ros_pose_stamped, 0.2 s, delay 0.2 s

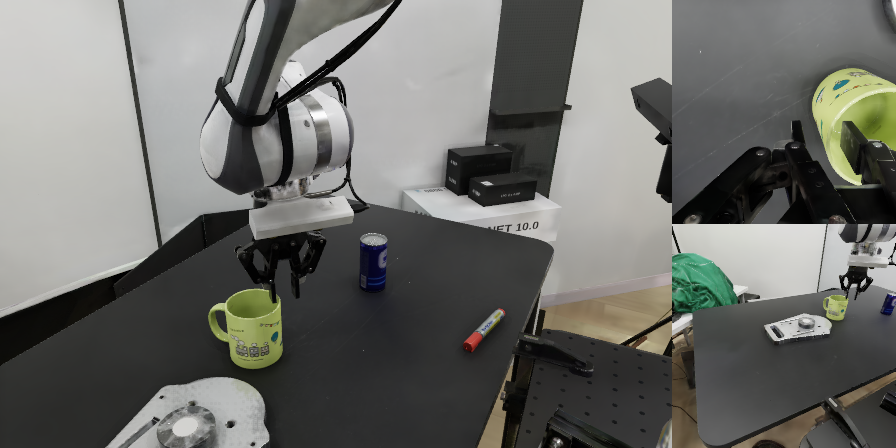R 530 -207 110, -1 0 -100, 66 75 -1, 32. Camera 155 371 540, 40 -82 -42, -90 -44 0
pose: {position: {x: 0.5295, y: -0.2068, z: 0.1095}, orientation: {x: -0.354, y: -0.935, z: 0.001, w: 0.005}}
gripper: {position: 0.0321}

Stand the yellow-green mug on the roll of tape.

pose: {position: {x: 0.5416, y: -0.2084, z: 0.0838}, orientation: {x: -0.350, y: -0.937, z: 0.000, w: 0.000}}
gripper: {position: 0.0318}
